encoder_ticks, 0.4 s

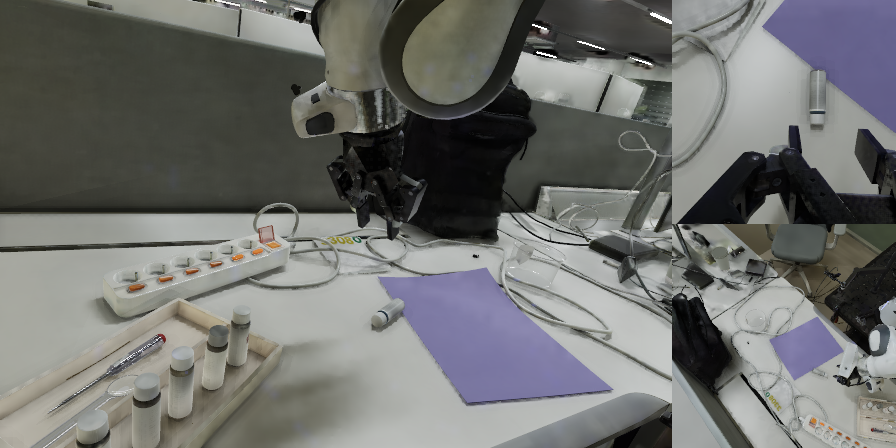R joints 12 6 -4 -141 -47 146 -69, 496 0 175, 16 -42 -89, -90 -42 3, 47. Camera 75 327 366, 80 -49 -36, -45 -87 18
2180,2118,1999,444,1517,3705,1263,47

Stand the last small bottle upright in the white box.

2237,2292,1970,472,1122,3637,1721,46
